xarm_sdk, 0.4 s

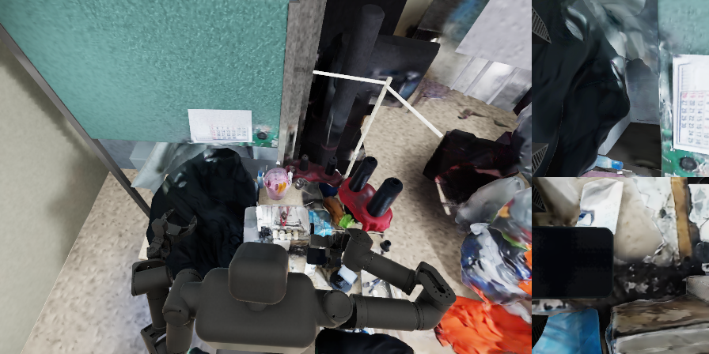R 269 -275 20, 0 20 -98, 100 -3 0, 94. L 373 343 188, 94 -24 -26, -25 -97 0, 94. Camera -129 -23 1232, 56 2 -83, 6 -100 1
right.set_servo_cartesian([269.4, -275.4, 20.2, -179.9, -11.6, 88.2])
right.set_gripper_position(850)
left.set_servo_cartesian([372.6, 342.9, 188.1, -179.6, -75.1, -14.8])
left.set_gripper_position(850)

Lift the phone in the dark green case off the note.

right.set_servo_cartesian([269.5, -273.4, 17.5, -179.9, -11.5, 88.3])
